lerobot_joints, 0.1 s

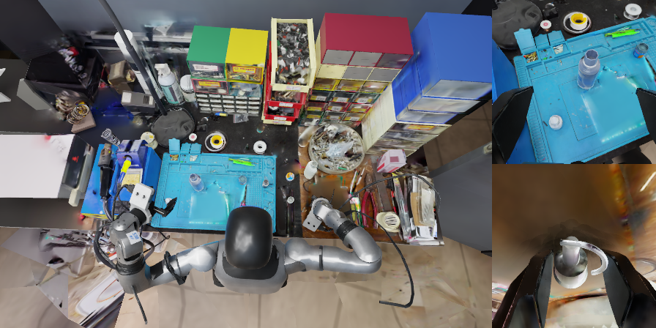R joints -78 -112 89 -41 -33 -10 50, 210 -256 11, 36 -19 -91, 46 89 0, 35. L joints 73 78 140 -15 -72 86 -59, 160 275 224, 74 -31 -60, -37 -93 4, 82. Camera -30 11 1007, 36 2 -93, 5 -100 0
{"right_j1.pos": -78.1, "right_j2.pos": -112.4, "right_j3.pos": 89.3, "right_j4.pos": -41.4, "right_j5.pos": -32.9, "right_j6.pos": -10.3, "right_j7.pos": 49.6, "right_grip.pos": 43, "left_j1.pos": 73.1, "left_j2.pos": 78.2, "left_j3.pos": 140.1, "left_j4.pos": -14.6, "left_j5.pos": -71.8, "left_j6.pos": 86.2, "left_j7.pos": -58.8, "left_grip.pos": 100}

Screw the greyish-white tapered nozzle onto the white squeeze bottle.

{"right_j1.pos": -79.1, "right_j2.pos": -113.5, "right_j3.pos": 88.1, "right_j4.pos": -41.6, "right_j5.pos": -30.9, "right_j6.pos": -12.0, "right_j7.pos": 50.4, "right_grip.pos": 12, "left_j1.pos": 73.1, "left_j2.pos": 78.2, "left_j3.pos": 140.1, "left_j4.pos": -14.6, "left_j5.pos": -71.8, "left_j6.pos": 86.2, "left_j7.pos": -58.8, "left_grip.pos": 100}
